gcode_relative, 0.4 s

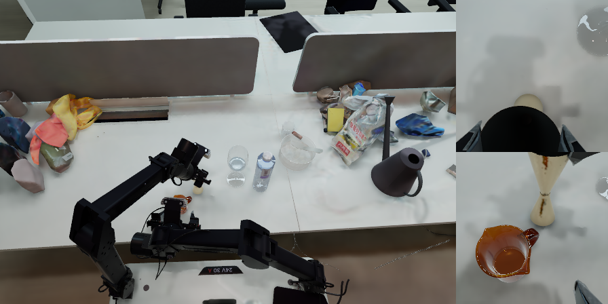R 219 130 100, 81 -11 -57, -14 -99 -1, 83. L 355 78 119, 37 -24 -90, -55 -84 0, 51. Camera -115 -13 983, 55 -3 -84, -4 -100 1

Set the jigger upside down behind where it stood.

T1 G91 G1 X5.9 Y3.3 Z-4.3 A0.2 B0.0 C0.1 S82.8
T2 G91 G1 X-1.8 Y0.8 Z2.0 A-0.3 B0.3 C-0.1 S77.7
